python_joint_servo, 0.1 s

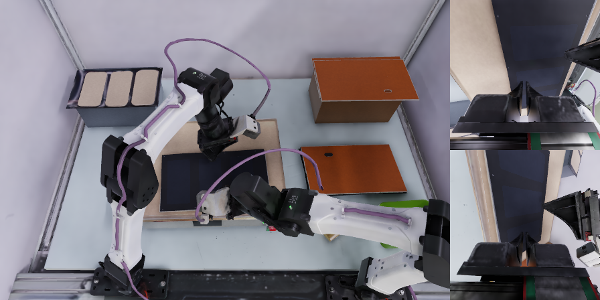R joints 69 83 58 -16 18 -47, 215 32 163, 55 55 -62, 72 7 70, 5. L joints -29 117 113 -86 21 55, 305 94 161, -16 -32 -93, -98 -5 18, 5. Camera -169 34 937, 54 3 -84, 4 -100 -2
right.servo_j([1.205, 1.456, 1.006, -0.276, 0.316, -0.819])
right.gripper.move(0.005)
left.servo_j([-0.512, 2.034, 1.974, -1.500, 0.362, 0.967])
left.gripper.move(0.005)

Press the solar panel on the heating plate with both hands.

right.servo_j([1.204, 1.463, 0.981, -0.253, 0.314, -0.822])
right.gripper.move(0.004)
left.servo_j([-0.512, 2.021, 1.928, -1.459, 0.355, 0.966])
left.gripper.move(0.004)
